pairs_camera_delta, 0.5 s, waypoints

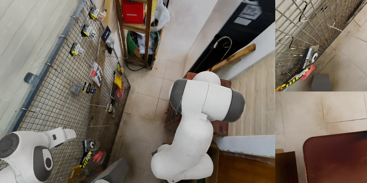R 402 188 1023, -3 29 96, 38 -88 28, 55. L -370 249 680, 2 33 94, 89 -43 13, 78. Camera 1219, -2 -32 -95

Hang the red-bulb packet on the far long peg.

R: position x=+147 y=+65 z=+67 rotation rx=-1.1 ry=+3.3 rz=+2.1 grip=+1
